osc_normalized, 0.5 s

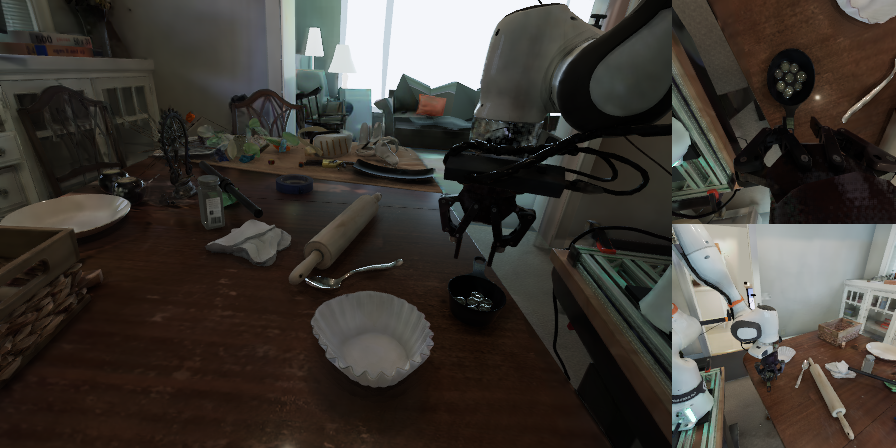R 334 -4 62, -1 0 -100, 98 -22 -1, 48. Camera 452 530 334, 19 -89 -42, -97 -23 5

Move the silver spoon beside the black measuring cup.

[0.434, 0.052, 0.078, -0.011, -0.005, -0.311, 0.02]
